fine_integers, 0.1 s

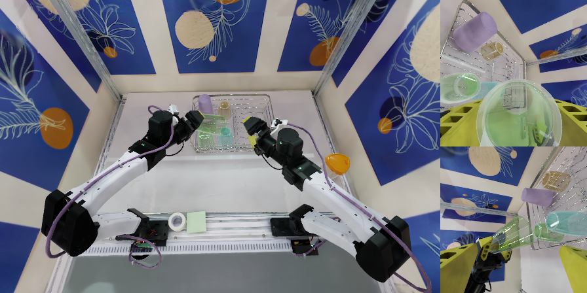R 302 -113 264, 79 57 -22, -4 -31 -95, 93. L 349 76 258, 73 -58 -36, 2 -51 86, 68. Camera -118 -7 854, 51 0 -86, -2 -100 -1
30180,-11261,26419,-17542,6541,-8272,9300,34904,7556,25835,19797,5020,8405,6836

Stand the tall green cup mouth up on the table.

29530,-8541,28453,-16174,6259,-7267,9300,33357,7713,30110,16955,6082,8654,2680
